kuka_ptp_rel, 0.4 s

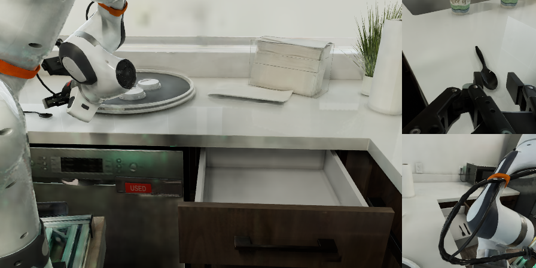R joints 25 31 58 -132 97 148 24, 606 64 301, 62 69 -38, 74 -67 -1, 33. Camera -494 -238 667, 91 -11 -40, -12 -99 0

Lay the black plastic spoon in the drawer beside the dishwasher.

PTP_REL {A1 10.97, A2 5.38, A3 -2.70, A4 8.15, A5 1.02, A6 7.48, A7 0.71}
